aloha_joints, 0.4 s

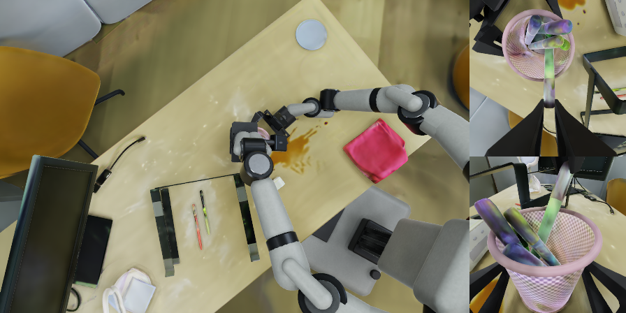R joints -43 27 -83 -45 67 -46 -46, 503 -71 49, 34 92 -18, 94 -35 1, 84. L joints -74 5 -74 -57 -23 -16 -70, 540 -30 146, 14 7 -99, -47 88 0, 13. Camera 502 70 1200, 3 -6 -100, -88 -48 0
[-1.294, 0.086, -1.297, -0.986, -0.406, -0.275, -1.227, 0.15, -0.745, 0.479, -1.443, -0.783, 1.169, -0.808, -0.806, 0.93]

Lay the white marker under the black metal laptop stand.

[-1.400, 0.140, -1.206, -0.943, -0.337, -0.398, -1.330, 0.08, -0.745, 0.479, -1.443, -0.783, 1.169, -0.808, -0.806, 0.86]
